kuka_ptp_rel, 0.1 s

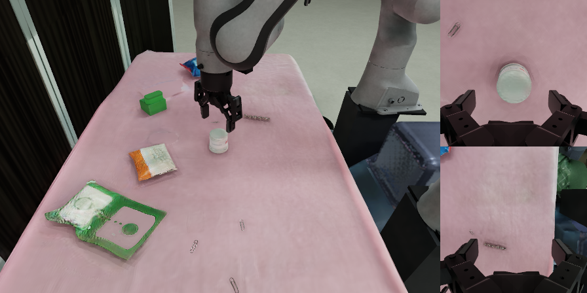R joints 1 -41 0 -153 -1 113 45, 336 -249 311, 2 -1 -100, -100 -2 -2, 85. L joints -22 20 0 -124 0 143 65, 526 45 87, -1 0 -100, -75 66 1, 85. Camera 481 653 507, 5 -77 -64, -100 -6 0

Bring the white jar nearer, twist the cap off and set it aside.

L: PTP_REL {A1 -0.02, A2 0.04, A3 0.05, A4 0.03, A5 -0.03, A6 0.01, A7 0.03}
